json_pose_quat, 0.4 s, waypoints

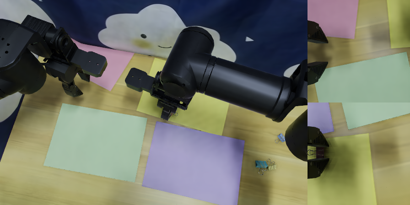R 390 24 19, 0 0 -100, 98 -22 0, 24. L 394 302 102, 0 1 -100, -98 21 0, 39. Camera 174 33 793, 29 6 -96, 19 -98 0
{"right": {"position": [0.390, 0.024, 0.019], "rotation": [0.002, 0.781, 0.625, 0.000], "gripper": 0.024}, "left": {"position": [0.394, 0.302, 0.102], "rotation": [0.001, -0.630, 0.776, 0.003], "gripper": 0.039}}

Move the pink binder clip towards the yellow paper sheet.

{"right": {"position": [0.387, 0.022, 0.031], "rotation": [0.001, 0.781, 0.624, -0.006], "gripper": 0.039}, "left": {"position": [0.394, 0.245, 0.136], "rotation": [0.001, -0.627, 0.779, 0.001]}}
